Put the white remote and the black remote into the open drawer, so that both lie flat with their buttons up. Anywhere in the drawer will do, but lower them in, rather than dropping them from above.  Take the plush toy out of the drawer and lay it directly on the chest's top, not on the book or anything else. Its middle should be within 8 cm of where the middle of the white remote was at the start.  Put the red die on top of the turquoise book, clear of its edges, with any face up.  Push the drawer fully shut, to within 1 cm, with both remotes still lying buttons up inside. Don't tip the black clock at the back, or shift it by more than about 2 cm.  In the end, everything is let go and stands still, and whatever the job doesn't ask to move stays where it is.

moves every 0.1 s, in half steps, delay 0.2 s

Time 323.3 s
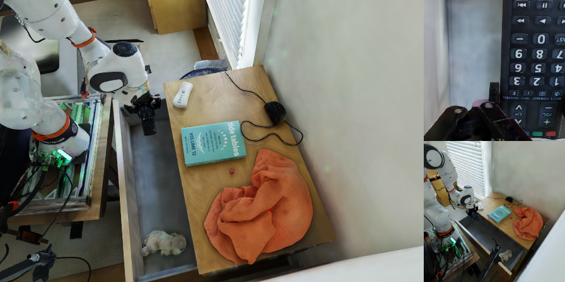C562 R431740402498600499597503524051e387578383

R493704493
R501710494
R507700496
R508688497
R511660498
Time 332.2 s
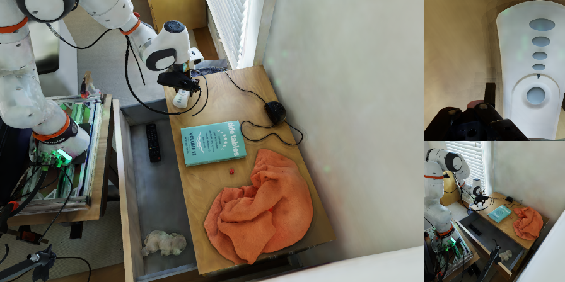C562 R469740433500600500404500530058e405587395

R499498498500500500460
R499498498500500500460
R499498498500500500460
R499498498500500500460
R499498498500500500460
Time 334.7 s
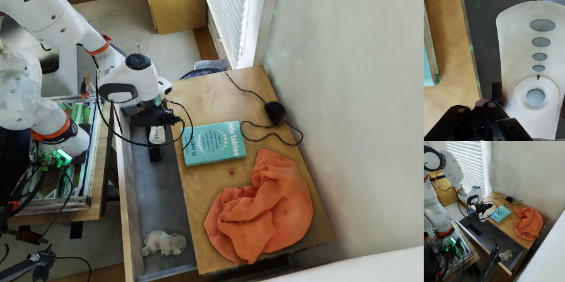C562 R443733380499600497400499490048e385575375

R470634392498482501490
R483662407498486504490
R492684416499488506490
R503698433503490505490
R510708447505492504490
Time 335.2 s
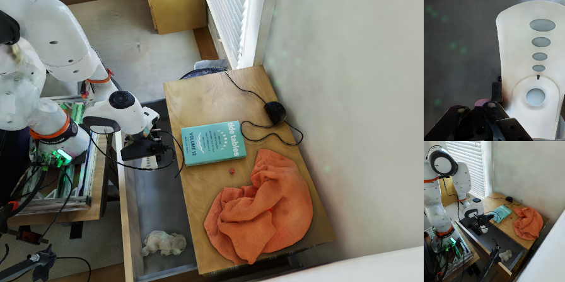C562 R435751360501600496402500481048e404585369

R513704462507494503490
R513694472507494500490
R515668483506496498490
R515644487506496498490
R514608493505496497490
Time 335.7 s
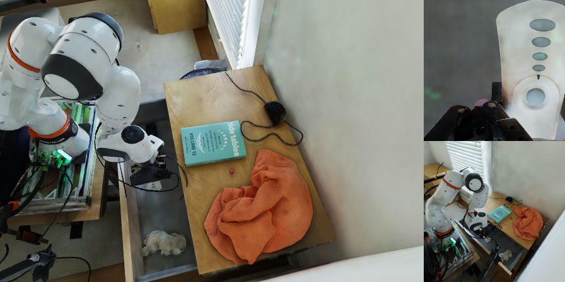C562 R435783352499600498402499479048e432614360

R515580494
R513550498
R513528501
R511514502
R509508503
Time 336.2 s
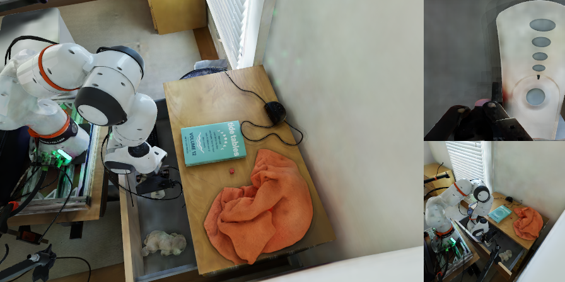C562 R435796350499600499402499478048e439631357

R508506504
R505506504
R502506503
R500506500
R500504500
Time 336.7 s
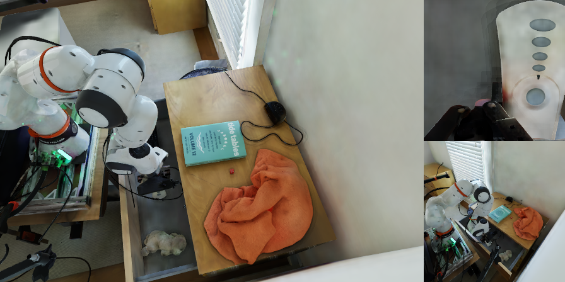C562 R437797350500600500402500478048e439632356

hold
hold
hold
hold
R501500502498500501529
R501500502498500501529
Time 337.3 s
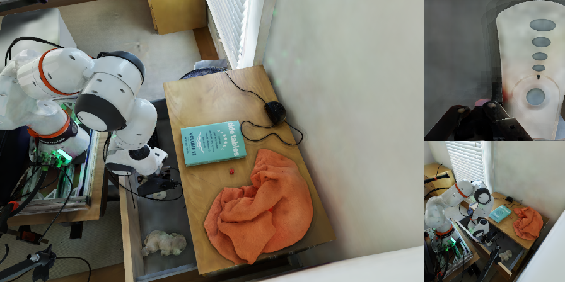C562 R437797350501600501402501478048e439632354

R501500502498500501529
R498500501498500501521
R497500499498500501512
R496500498
R497500495
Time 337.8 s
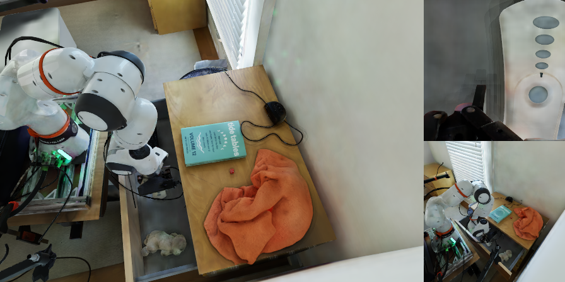C562 R437797351501600501403501477076e439632354

R497500495
R497500495
R497500495
R498500494
R498500497
hold
R500476500
R500452500
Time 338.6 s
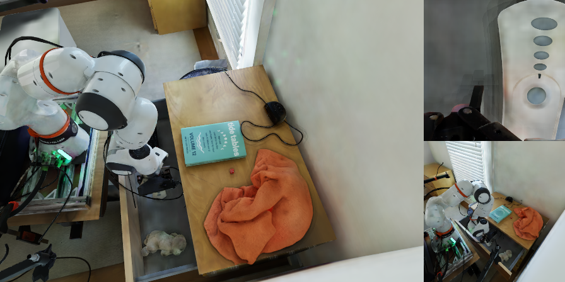C562 R437798350500600500403501477076e439631355

R498402487501508502500
R495354475501514502500
R495324443502534503500
R496308418503550505500
R501336395503570505509
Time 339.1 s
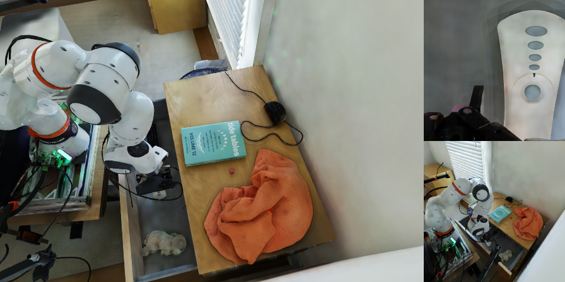C562 R438787347501600498401501485076e433621353

R509370385503584505509
R517418389502594503507
R526456396502598503500
R538486399502600503500
R548502400502600503500
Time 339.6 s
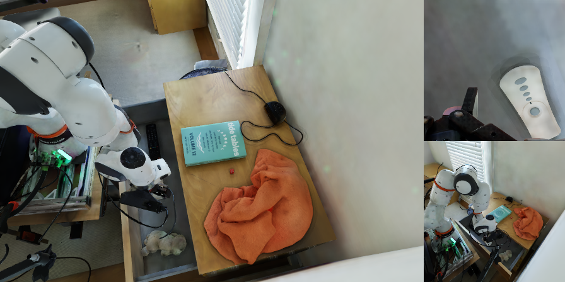C562 R441766324498600497408499538085e417599343

R552510395499600503500
R552518392499600503500
R552526388499602503500
R549532380498602504500
R546554382498590504500
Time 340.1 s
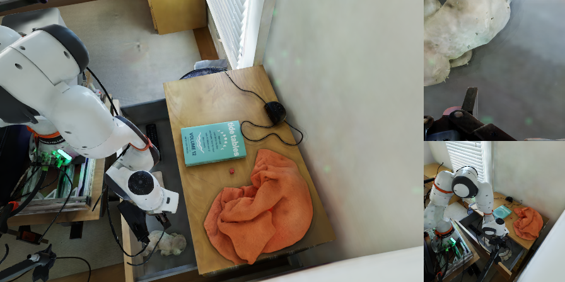C562 R449766304496600497451500587085e416602338

R544574386498578504500
R534582412499554503500
R526582434499534503500
R515560461501518502500
R509536477502510503500
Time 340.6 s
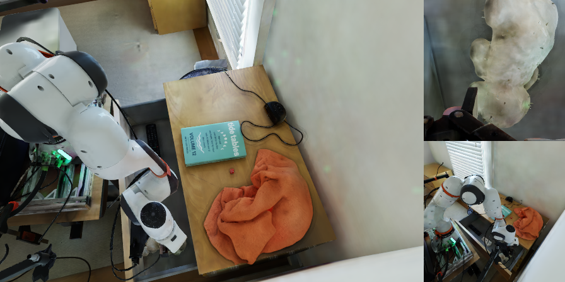C562 R456775286494600497495503600085e421612334

R505514487
R504502488
R502496492
R500498493
R498498494
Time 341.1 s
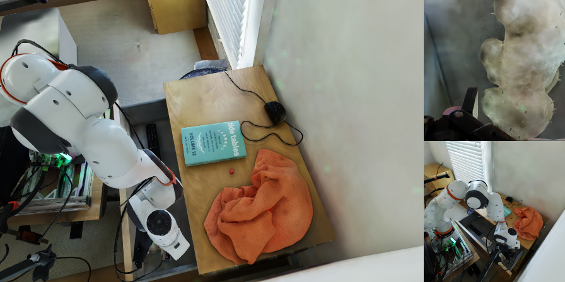C562 R457780284493600497499503600085e424619332

hold
hold
hold
hold
hold
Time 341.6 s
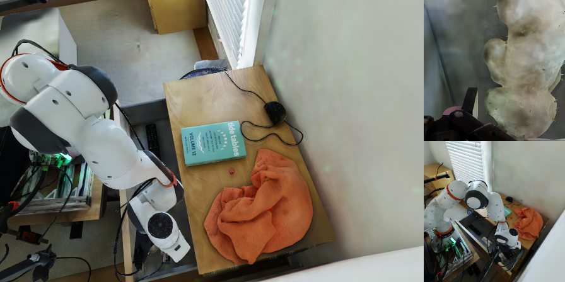C562 R457779283492600498500502600085e424619331

R500516500501502497500
R502530499501506497500
R500546500499506498500
R503558501
R506564501
R509564499
R511556498498502494500
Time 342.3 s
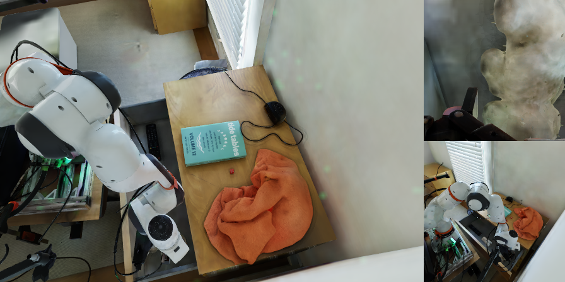C562 R455786284491600500502501600085e425623330

R512548497498502494500
R513534494497502492500
R513522494496502493500
R514512495496500493500
R513506498497500495500
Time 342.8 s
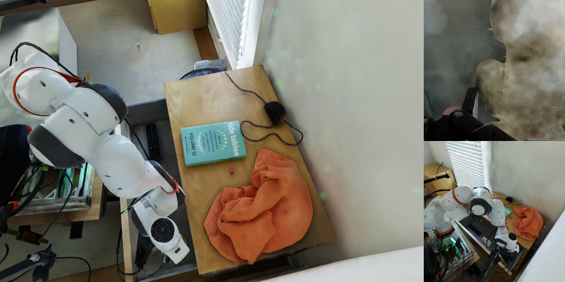C562 R455794284490600500502501600085e427630328

R514500500498500494500
R513496501498500494500
R511496502498500494460
R510496500498500494460
R508496502498500494460
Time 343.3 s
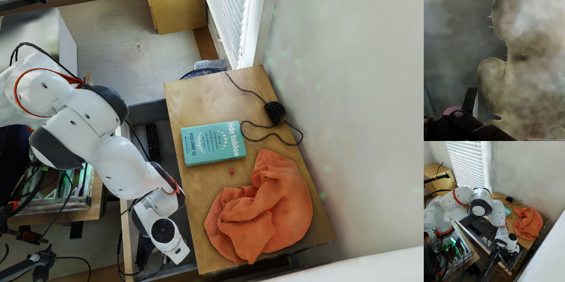C562 R455794283491600499502501600082e427631328

R507498503498500494460
R503500505499500496460
R499502506498502497460
R499502506498502497460
R499502506498500497460
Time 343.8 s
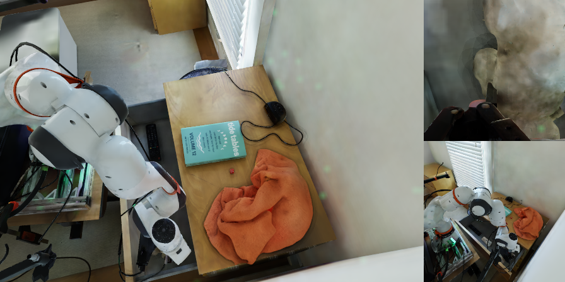C562 R457793283492600499502501600055e427631328

R499502506
R499502506
R499502506
R499502506
R499502506
R499502506
R497502507
R497502507
R497502507
R497502507
R497502507
R497502507
R498480508
R498458511
R500414529502500499490
R503372544
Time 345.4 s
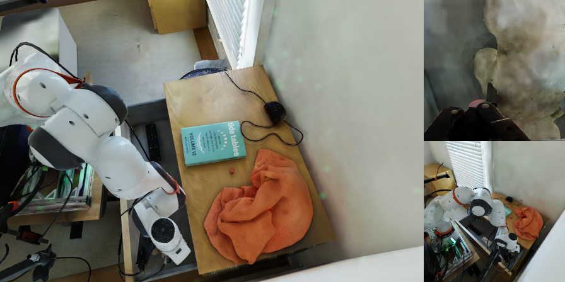C562 R457793283492600499503501600055e426628329

R503332568
R498308590
R486298604
R472296608
R461298606
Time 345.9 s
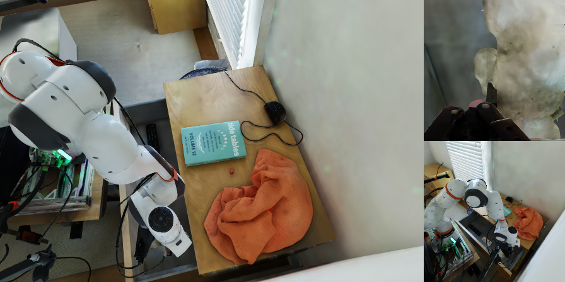C562 R461771291495600499502501600055e421611337

R454300604
R453308609
R456314617
R468336638
R477356655
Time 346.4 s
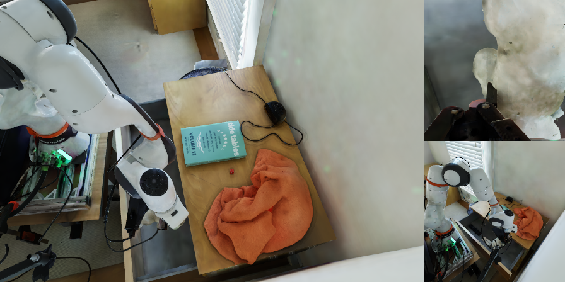C562 R458740307493600499503501600055e405587354

R491394673
R499424680
R508454683
R514474681
R521486677
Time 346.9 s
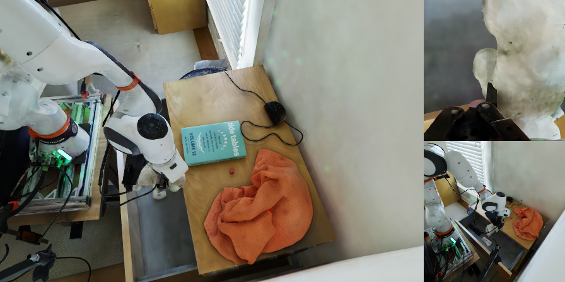C562 R461722338494600500503500600055e387575366

R524490675
R527490672
R531490670
R538492670
R543496671
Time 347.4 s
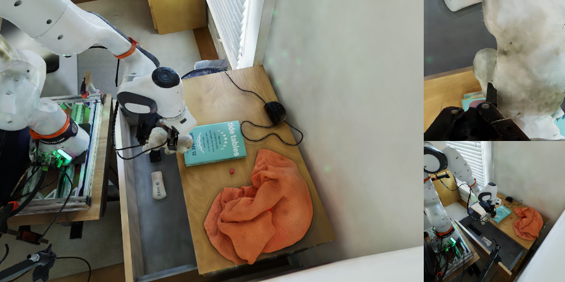C562 R466721372494600500502500600055e386575373

R547500673
R548504675501504504490
R548506675502504506490
R550506674500504507490
R547524659499502506490
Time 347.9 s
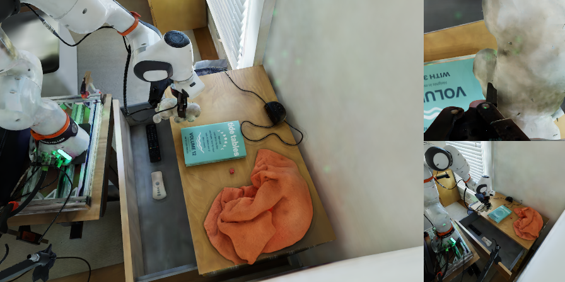C562 R473721405495600500502500600055e392577381

R543542642
R533566598
R525582562496502505490
R522574529
R521560513
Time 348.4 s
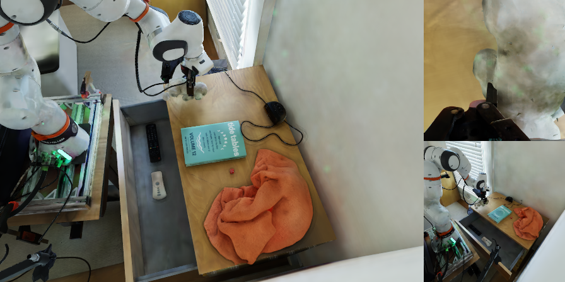C562 R478728429492600501502499600055e403584388

R519534507
R518512505
R517500503
R516498502
R513500501
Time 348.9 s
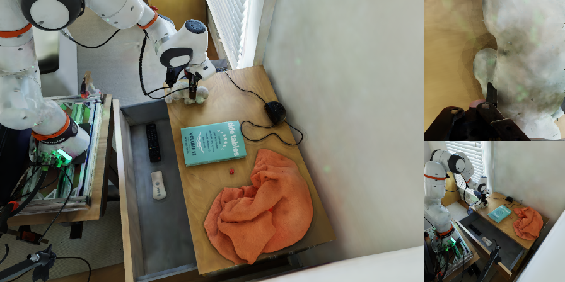C562 R479736431491600502503499600055e409589391

R512500499
R510502500
R506502501
hold
hold
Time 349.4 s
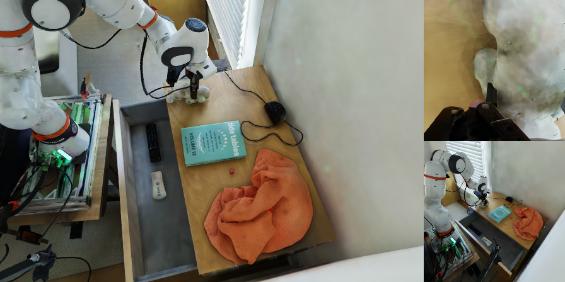C562 R480735431492600500503500600055e410589391

hold
hold
hold
R501500497500500500530
R499500498500500500530
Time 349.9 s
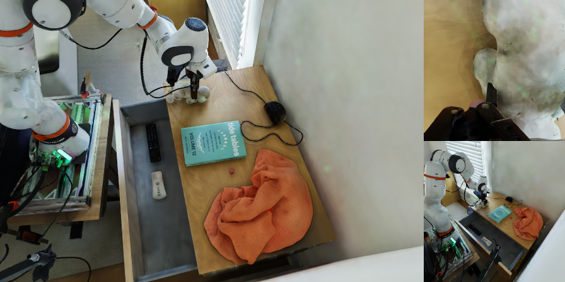C562 R481736431492600500503500600055e410589392

R499500498500500500530
R499500498500500500523
R497500499500500500514
R498500501500500500505
R498498501
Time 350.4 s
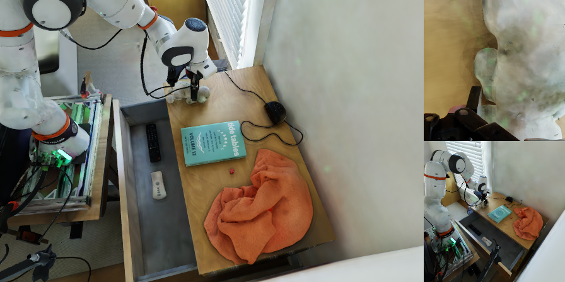C562 R481736431493600500503500600085e409589392

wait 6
R499476498
R502452499
R504404492
R504360485
R519372432498506501493
R532400384498512501493
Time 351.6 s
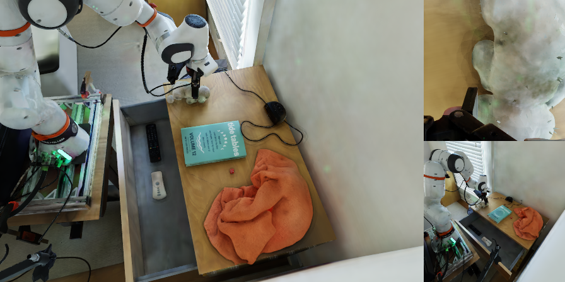C562 R483728431494600500503500600085e407587390

R542448341499516503488
R546488322499516503493
R543510321502516503488
R544516330502514503493
R550520338503514501488
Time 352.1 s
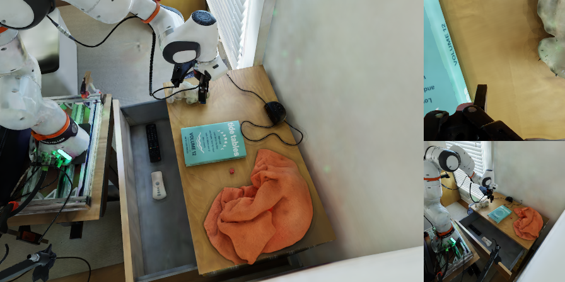C562 R494716404497600498514502599069e402582383

R559522344504516499493
R570522346506516498488
R575524347508516497494
R580532347507516496490
R581542349507514496494
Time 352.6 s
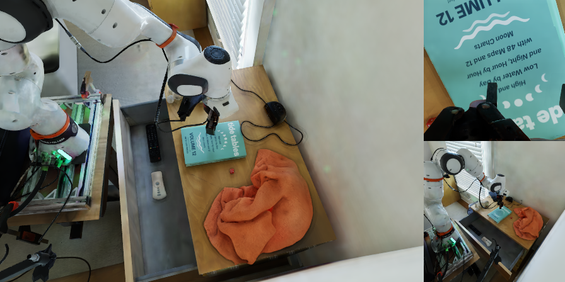C562 R503719371498600497526504596050e408585375

R574564367508512497492
R568584384508508497500
R555584421506504498500
R546576450506502498500
R533550480506500498500
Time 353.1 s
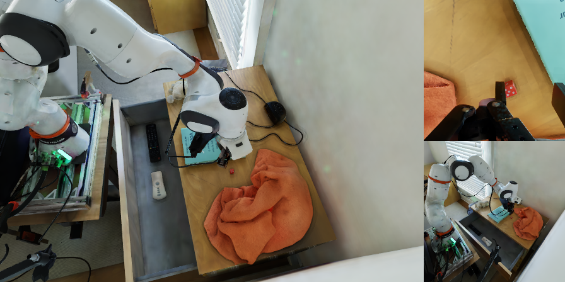C562 R513728344499600497535503594042e418593368

R525526498508498497500
R518510502508498497500
R513502505508498497500
R511500505508498497500
R508502504507498500500
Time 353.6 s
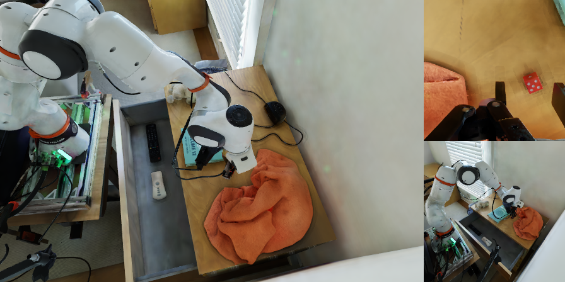C562 R517734341499600497536504593042e424599366

R505504504506498498500
R503504501
R501504502
hold
R501500504
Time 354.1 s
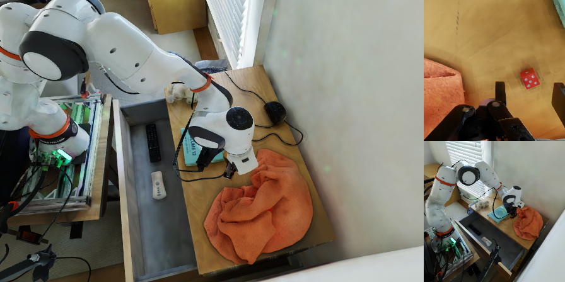C562 R518734341500600499535500594042e424600366

hold
hold
hold
hold
hold
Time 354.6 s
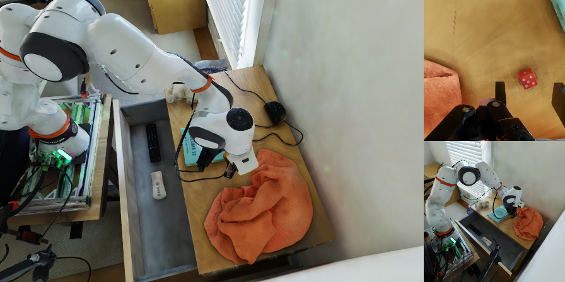C562 R518734341500600500535500594042e424600365

R498498501500482500500
R499498503498464501500
R499496503498446501500
R499496503498434501500
R499494498497440502500
R497494495497450502500
R496504493497468502500
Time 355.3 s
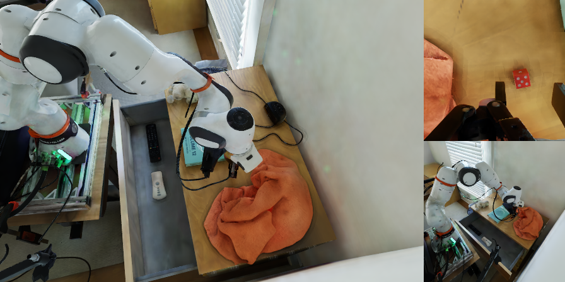C562 R518734343501600502506498600042e424600364

R494514494497480502500
R494528494495490503500
R494540494494494502500
R498540494494494502500
R502536492494494499500
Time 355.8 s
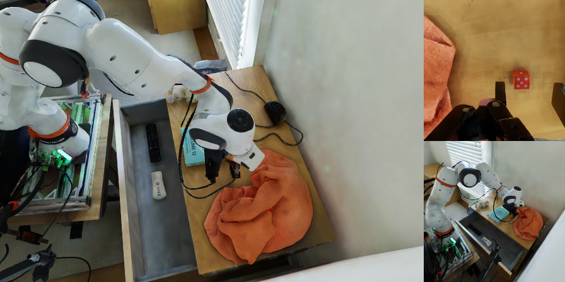C562 R518737343500600502494498600042e424601362

R504522492494496499484
R504512492494496499484
R504504492494496499488
R504502492494496499500
R504502492494496499500
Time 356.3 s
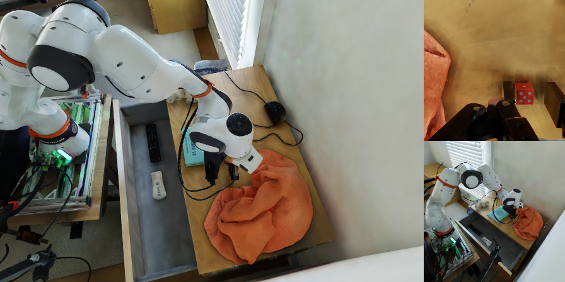C562 R517741343500600502493498600026e426603362

R504502492494496499500
R503502493
R501502494
R501502497
hold
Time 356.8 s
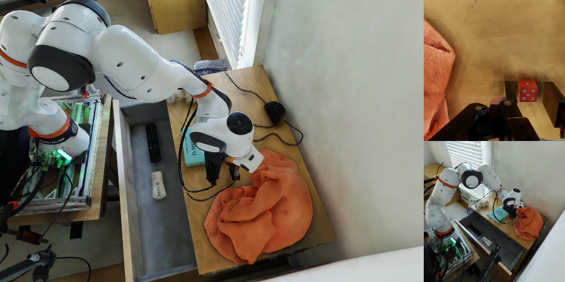C562 R518741343500600500491500600027e426603362

hold
R500500500500502500473
R500500500500502500473
R500500500500502500476
R500500500500500500486
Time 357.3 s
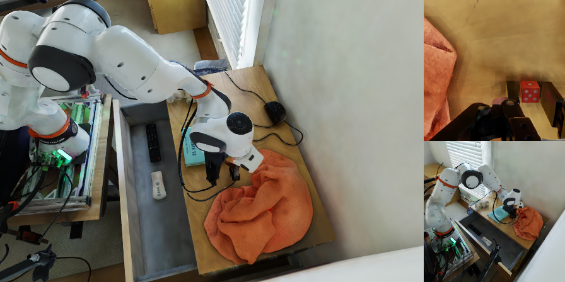C562 R518741342500600500492500600014e426603362

R500500500500500500486
R500500500500500500486
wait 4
R500480500
R500460500
R490422514
R477390527
R447400568
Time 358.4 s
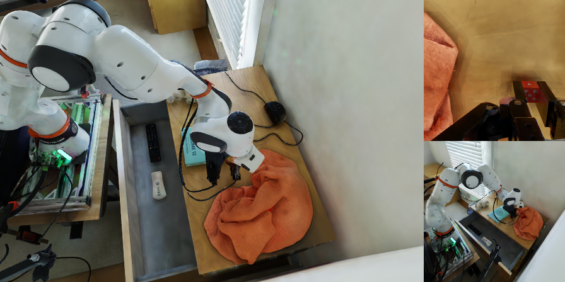C562 R520739342502600499492501600013e425602363

R417422602
R396460624500500507490
R386486628500500507490
R405516596
R424536563
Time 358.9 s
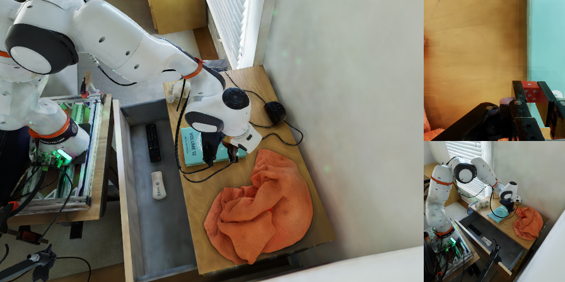C562 R513728358501600500492500600013e419594367

R447538526
R463534506
R477520499
R484510498
R487502499
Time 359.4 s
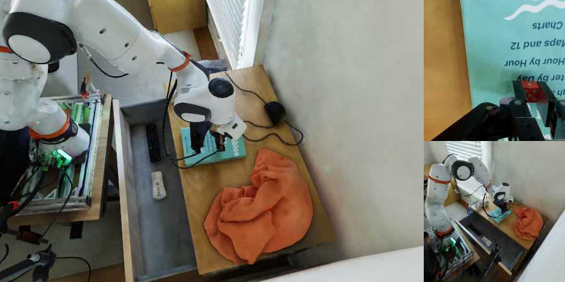C562 R505734366500600500492500600013e417592371

R487500499
R487500499
R487500499
R487500499
R487500499
R487500499500500500522
R487500499500500500522
R487500499500500500522
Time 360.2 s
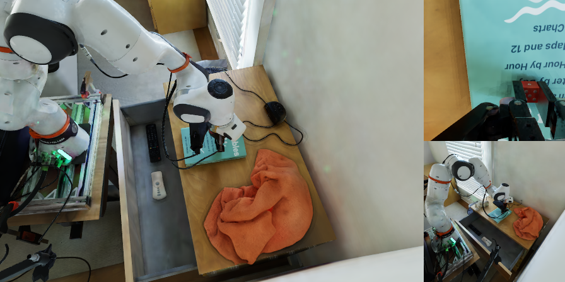C562 R505735366500600500492500600014e417592371

R492498498500500500513
R496494498500500500505
R499492498
R499492498
R498492501
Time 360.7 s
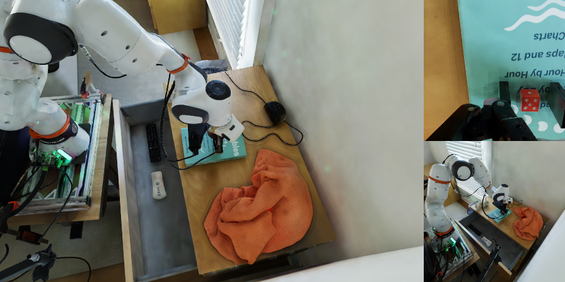C562 R504736366500600500492500600036e417592371

R498494501
R497496502
hold
hold
R498478501
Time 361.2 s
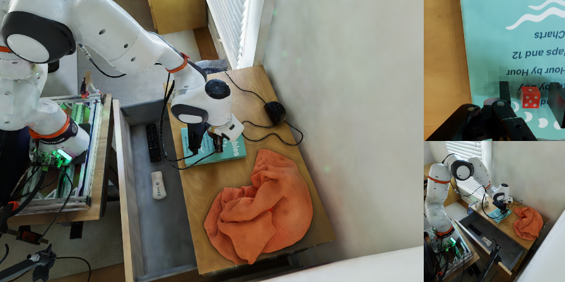C562 R504735366501600500492500600036e415591371

R500454500
R467434479499498503495
R430424458501496504495
R382450430499494506488
R350480411499492506492
R330504403499492506487
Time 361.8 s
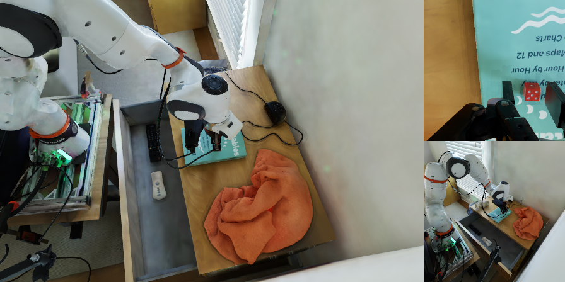C562 R499726361500600499491501600029e409586370

R330516398498492501493
R335520399499490498487
R338518400499490498492
R343516401497490499489
R345514400496490498495
